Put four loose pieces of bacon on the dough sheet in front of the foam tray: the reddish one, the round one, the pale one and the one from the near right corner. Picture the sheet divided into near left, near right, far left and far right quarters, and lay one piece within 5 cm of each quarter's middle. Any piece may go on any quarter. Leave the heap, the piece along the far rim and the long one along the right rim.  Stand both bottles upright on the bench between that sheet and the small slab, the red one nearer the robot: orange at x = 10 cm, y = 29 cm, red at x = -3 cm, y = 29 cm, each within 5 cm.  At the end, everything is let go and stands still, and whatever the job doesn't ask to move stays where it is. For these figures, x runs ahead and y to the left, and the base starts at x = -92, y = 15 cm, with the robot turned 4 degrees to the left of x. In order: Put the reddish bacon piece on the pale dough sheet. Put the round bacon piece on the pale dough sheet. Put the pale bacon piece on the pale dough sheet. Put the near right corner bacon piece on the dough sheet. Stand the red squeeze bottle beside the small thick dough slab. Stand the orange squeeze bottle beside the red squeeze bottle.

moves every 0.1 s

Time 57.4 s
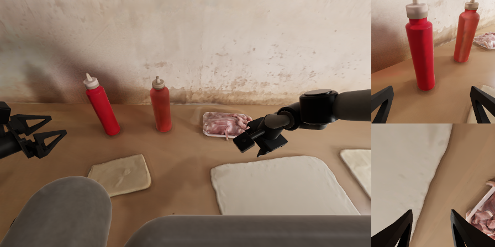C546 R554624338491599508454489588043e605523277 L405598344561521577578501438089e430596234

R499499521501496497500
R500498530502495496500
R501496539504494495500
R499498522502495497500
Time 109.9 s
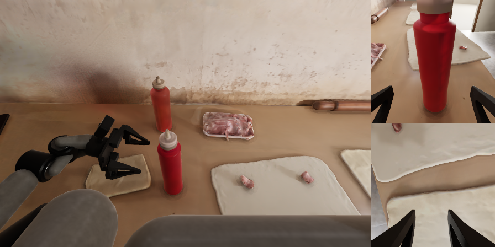C546 R638614292475597505516499599037e613507238 L470605321597522490490499401089e413577237

L475491528501494499500
L485494520501496499500e492485516
L492495516501491500500e494488502
L494497518500484500500
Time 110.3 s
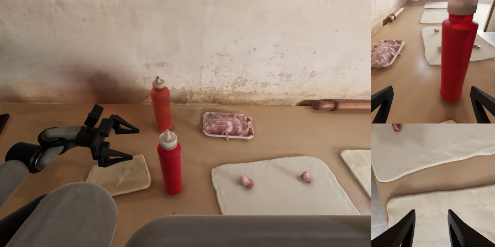C546 R638614292475597505516499599037e613507238 L464602331597522502501502400089e411573241

L492499525500482499500
L492503530499483499500
L493500525499488499500
L491496528501488500500
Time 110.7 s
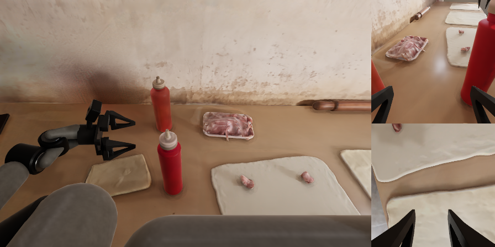C546 R638614292475597505516499599037e613507238 L462603340596521521521500402089e411574241

L489497535501484500500
L491500527500487500500
L491498527500488500500
L491499529500487500500
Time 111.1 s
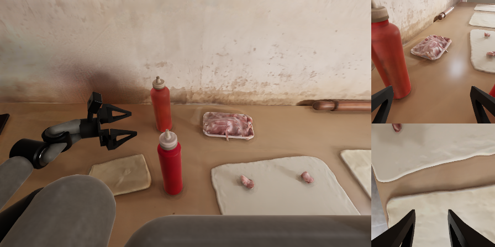C546 R638614292475597505516499599037e613507238 L458604351590521538539500408089e412575244

L491499528501488500500
L494497517501493499500
L495497514500494499500
L494499515500493500500
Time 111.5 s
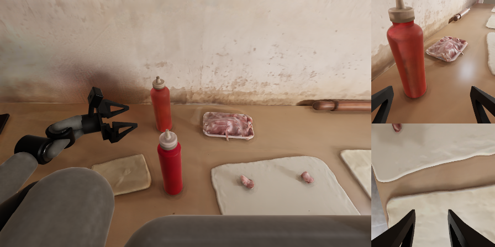C546 R638614292475597505516499599037e613507238 L456603358586521547548501412089e412576246

L495499515500493500500
L495499512500494500500
L496499510500495500500
L496500509500496499500
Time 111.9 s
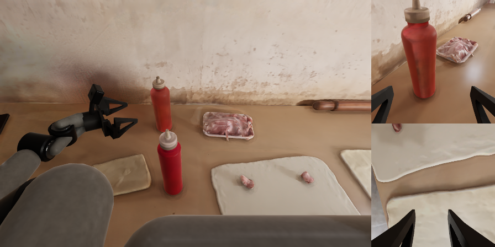C546 R638614292475597505516499599037e613507238 L455603363583521552554501416089e413577247

L497500509500496499500
L496500509500495500500
L497499509500496500500
L498499505
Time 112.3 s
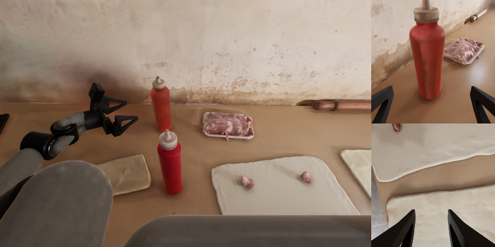C546 R638614292475597505516499599037e613507238 L454603365580521556557501418089e413577249

L498499503
L498500502
L498500502
L498500502
L498500502
hold
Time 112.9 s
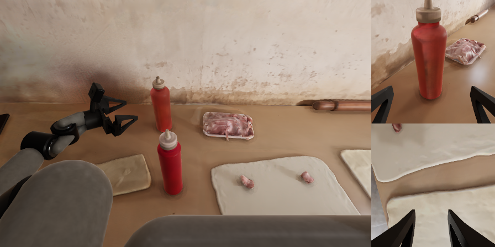C546 R638614292475597505516499599037e613507238 L454603366580521556558501418089e414578249

hold
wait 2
L511502509
L522505519
L527502522
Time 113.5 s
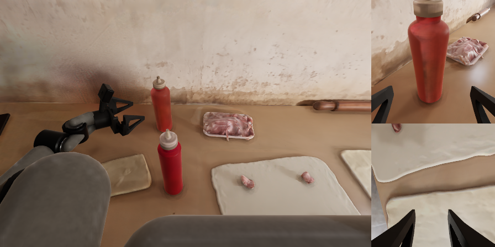C546 R638614292475597505516499599037e613507238 L460607370580522556558499418089e416579253

L525498524
L525498524
L525501520
L515498513
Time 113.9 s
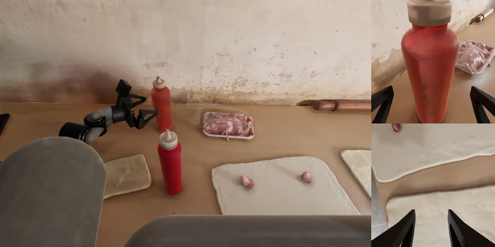C546 R638614292475597505516499599037e613507238 L470608378580521556558500418089e421583261

L511498511
L511501511
L514501509
L511500508
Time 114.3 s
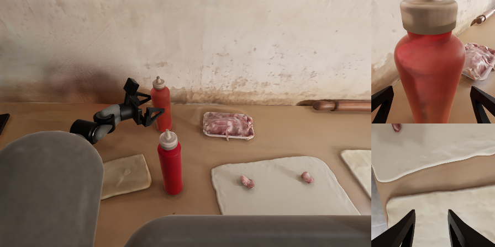C546 R638614292475597505516499599037e613507238 L474609381580521557558500418089e424585265

L507499507
L506499505
L506500504
L506500505
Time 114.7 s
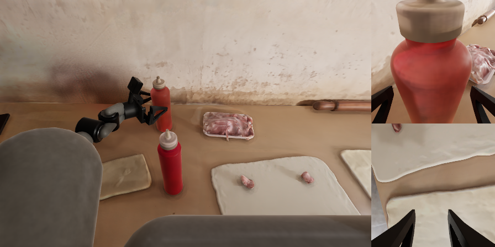C546 R638614292475597505516499599037e613507238 L476610383580521557558500419089e426585267

L506500505
L505499504
L502499502
hold
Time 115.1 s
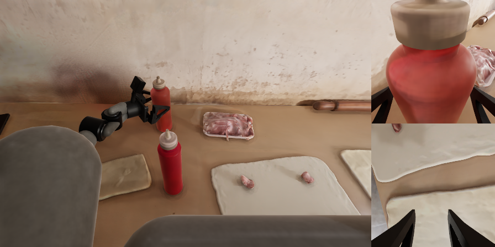C546 R638614292475597505516499599037e613507238 L478610384580521557558500419089e427586268

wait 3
L500499500500500500494
L500499500500500500494
L500499500500500500488
L500499500500500500488
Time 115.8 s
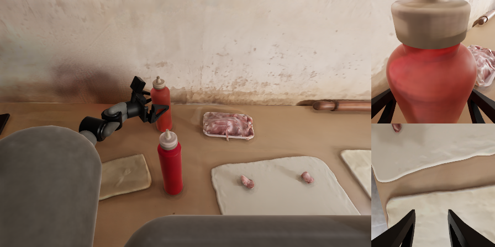C546 R638614292475597505516499599037e613507238 L478610385580521557558500419079e427586268

L500499500500500500488
L500499500500500500488
L500499500500500500488
L500499500500500500488
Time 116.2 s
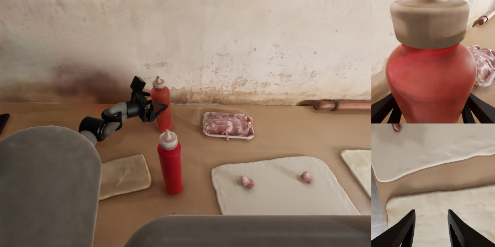C546 R638614292475597505516499599037e613507238 L478610385580521557558500419061e427586268

L500499500500500500488
L500499500500500500488
L500499500500500500494
L500499500500500500494
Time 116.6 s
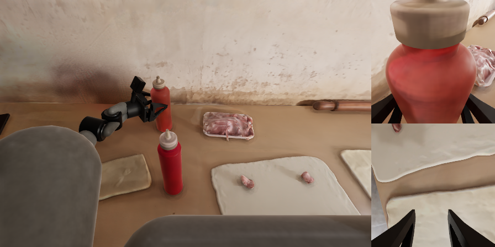C546 R638614292475597505516499599037e613507238 L478610385580521557558500419060e427585268

L500489500500500500494
L500480500500500500504
L507475487500505500500
L512470478502508499500
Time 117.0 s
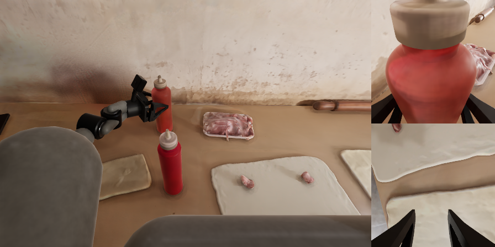C546 R638614292475597505516499599037e613507238 L480607381581524554556498417060e425584267

L510474483504507499500
L511484480503509499500
L513489473502513498500
L518486468503515498500
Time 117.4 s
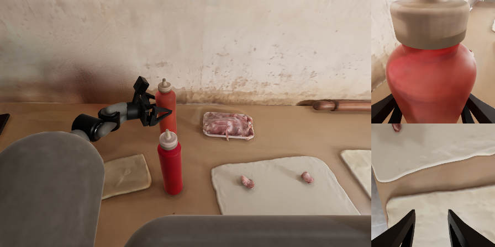C546 R638614292475597505516499599037e613507238 L485605371588524542544498410060e421582263

L518485469504515498500
L518486467503516498500
L516488470502514498500
L511489483502508498500
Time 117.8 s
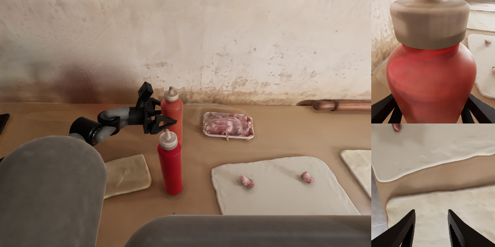C546 R638614292475597505516499599037e613507238 L490605359594524526527498404060e419580260

L509495488503506498500
L509499487503505498500
L509502486502505498500
L508501488502505498500
